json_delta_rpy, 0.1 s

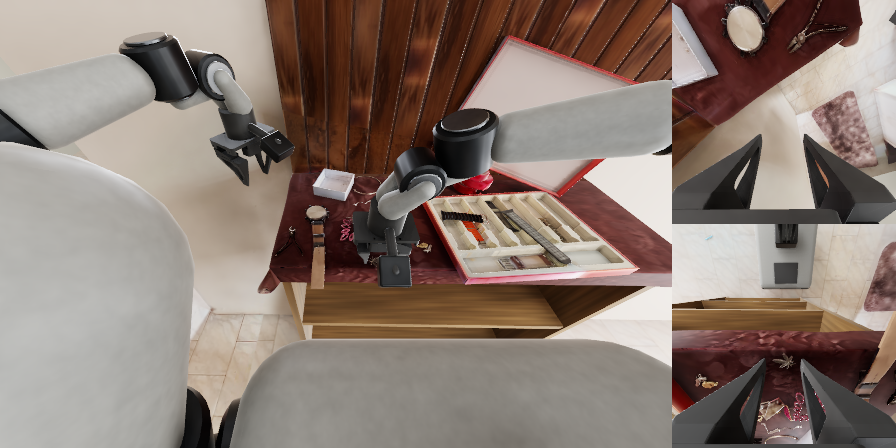R 323 -24 17, 1 0 -100, 1 100 0, 41. L 480 228 99, 1 0 -100, -83 56 -1, 51. Base. Camera 65 58 373, 70 -1 -72, 0 -100 1

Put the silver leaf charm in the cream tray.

{"right": {"position": {"x": 0.2, "y": -0.3, "z": -2.0}, "grip": 0.46}}
